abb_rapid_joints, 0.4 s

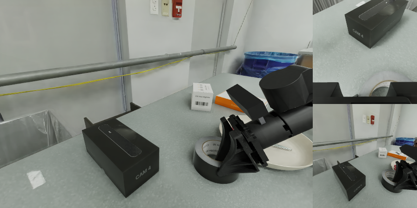R joints 40 107 44 27 1 1, 336 275 39, 64 50 -59, 61 -79 0, 22. Camera 280 565 317, 59 -69 -42, -76 -65 0
MoveAbsJ [39.7,107.2,44.2,27.0,1.5,1.1], vmax, fine, tool0;
g_MoveTo 22.2;

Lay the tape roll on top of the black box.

MoveAbsJ [40.4,102.6,54.7,10.7,2.1,1.5], vmax, fine, tool0;
g_MoveTo 1.6;
